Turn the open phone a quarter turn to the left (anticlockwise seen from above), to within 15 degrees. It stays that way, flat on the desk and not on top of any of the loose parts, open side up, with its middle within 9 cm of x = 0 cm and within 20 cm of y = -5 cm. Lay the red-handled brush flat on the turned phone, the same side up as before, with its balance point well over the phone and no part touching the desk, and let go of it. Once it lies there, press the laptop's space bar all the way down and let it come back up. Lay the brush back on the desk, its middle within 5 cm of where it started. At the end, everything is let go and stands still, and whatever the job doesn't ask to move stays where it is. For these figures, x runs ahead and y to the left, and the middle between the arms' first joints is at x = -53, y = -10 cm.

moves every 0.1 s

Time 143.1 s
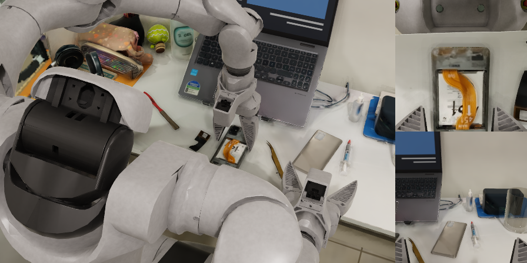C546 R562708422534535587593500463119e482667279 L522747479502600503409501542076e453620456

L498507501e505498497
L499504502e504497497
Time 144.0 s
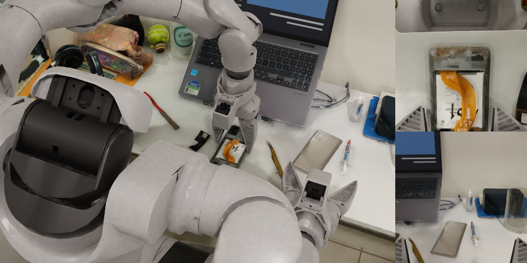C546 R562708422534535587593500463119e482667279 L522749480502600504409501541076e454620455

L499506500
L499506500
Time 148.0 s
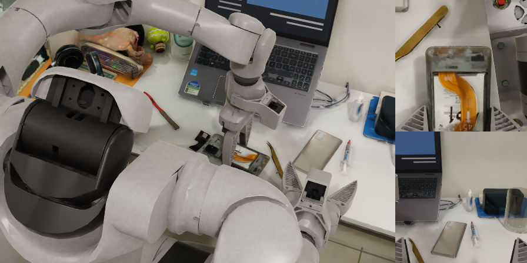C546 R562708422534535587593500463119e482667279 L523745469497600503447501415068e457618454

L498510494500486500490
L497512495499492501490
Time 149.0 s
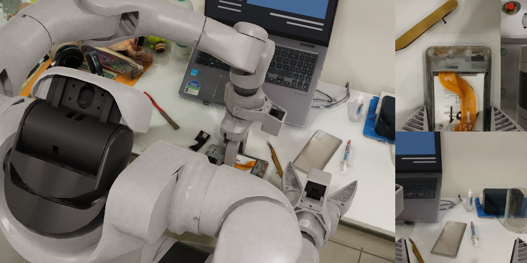C546 R562708422534535587593500463119e482667279 L522751467496600502459501409068e459623452

L500501499500500500514
L500500499500500500511
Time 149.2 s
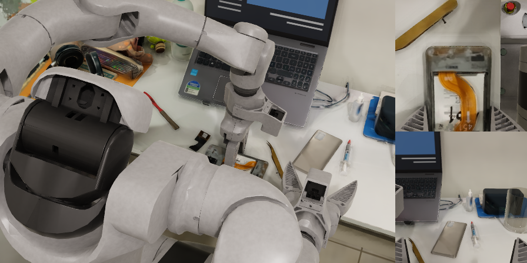C546 R562708422534535587593500463119e482667279 L522751467496600502459501409068e459623452

L500499499500500500510
hold
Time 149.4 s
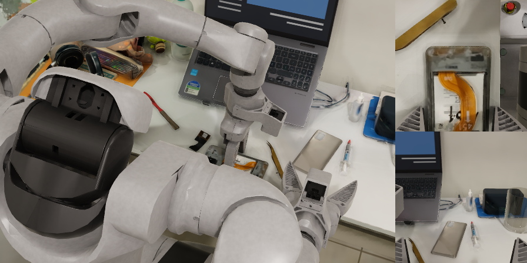C546 R562708422534535587593500463119e482667279 L522751467496600502459501409077e459624452

L500494500
L500488500e500484499
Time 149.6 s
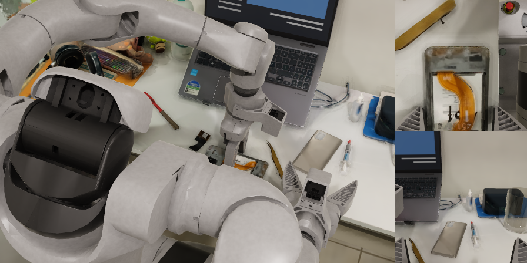C546 R562708422534535587593500463119e482667279 L522751467496600502459500409077e459622452

L497480504500501499500e496476500
L496474510501503499500
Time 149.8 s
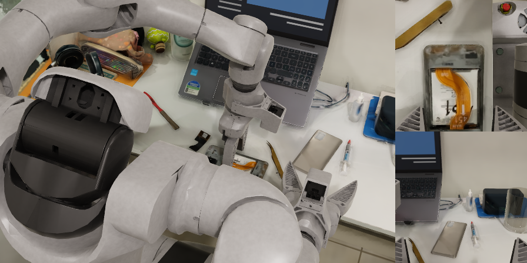C546 R562708422534535587593500463119e482667279 L521747467496600502458500409077e458618452

L485480521500506499460
L475489527499508498460
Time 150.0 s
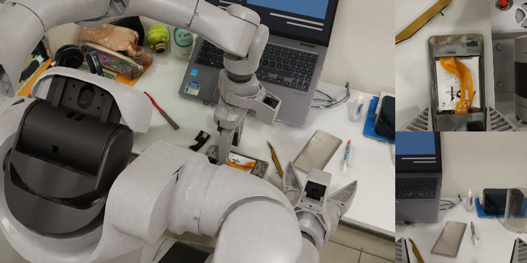C546 R562708422534535587593500463119e482667279 L517744471497600501454500411046e454614454

L465494538499510498467
L459496543499512498492
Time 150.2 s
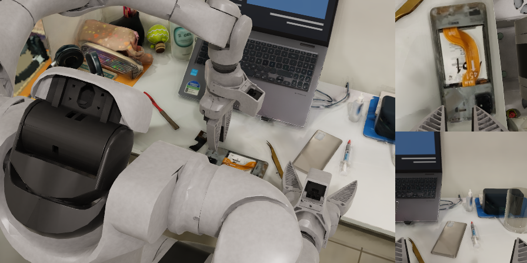C546 R562708422534535587593500463119e482667279 L510744478498600501446499416027e447611457

L456496547498513497500
L454495549498514496500
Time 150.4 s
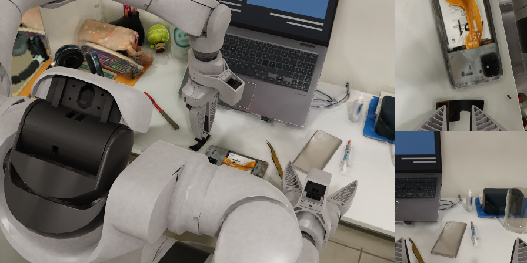C546 R562708422534535587593500463119e482667279 L500744487499600499438499422025e438610460

L453495549498514496500
L453496548498513497500
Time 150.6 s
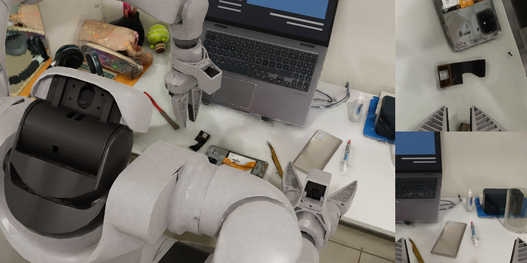C546 R562708422534535587593500463119e482667279 L493743494501600498432499427025e432609461

L456497545499512498500e468508505
L460497540499511498500e475510504
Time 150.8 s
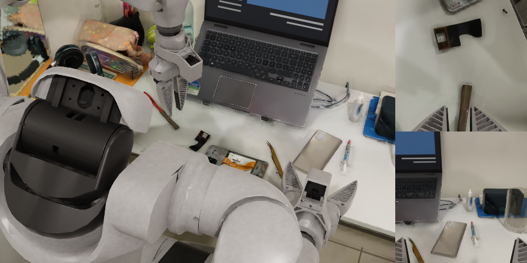C546 R562708422534535587593500463119e482667279 L484742504502600498425500434025e426610462

L468503529498508498500
L474507523498506499500
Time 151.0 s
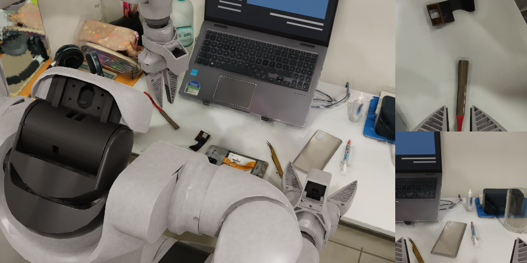C546 R562708422534535587593500463119e482667279 L477743512504600496420501440025e422613463

L484511512499503499500
L493514504
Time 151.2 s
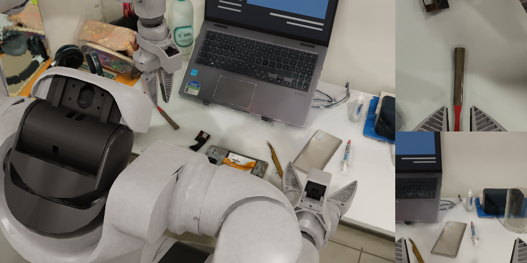C546 R562708422534535587593500463119e482667279 L475744513504600495419501441025e422615463

L497512500
L497509500e508502500
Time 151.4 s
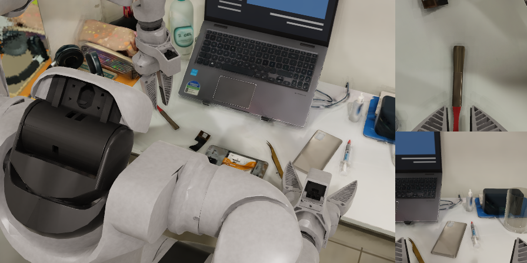C546 R562708422534535587593500463119e482667279 L474747514505600495419501441025e422616464

L498505500e508499499
L503498502
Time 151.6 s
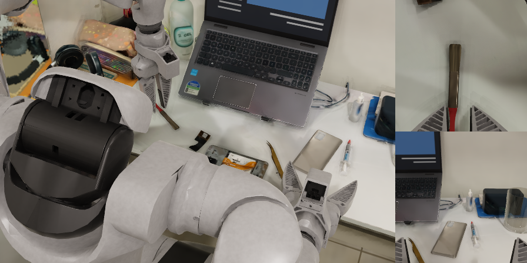C546 R562708422534535587593500463119e482667279 L473749513504600495419500441025e424616463

L503497502
L501498501
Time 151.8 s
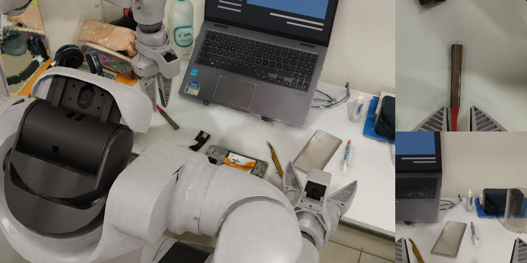C546 R562708422534535587593500463119e482667279 L474748513504600495419501441025e424616463

hold
hold
hold
